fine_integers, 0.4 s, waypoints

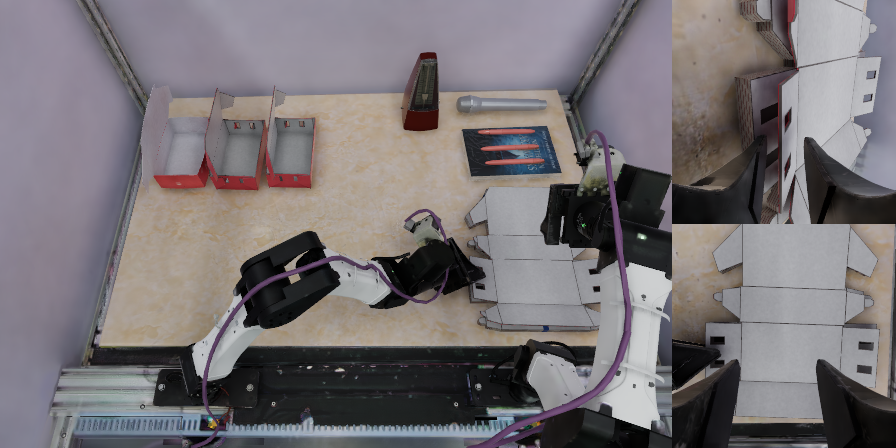R 238 -356 230, 71 0 -71, 0 -100 0, 57. L 225 -237 38, 47 -73 -49, -1 -56 83, 27. Camera -165 19 969, 49 3 -87, 0 -100 -4
23845,-35583,23002,-29026,-18,-11982,5666,22509,-23660,3848,21147,2642,5359,2692

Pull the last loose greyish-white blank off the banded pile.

23847,-35592,23006,-29023,-18,-11992,5698,22475,-24032,4107,21173,2825,5407,2688
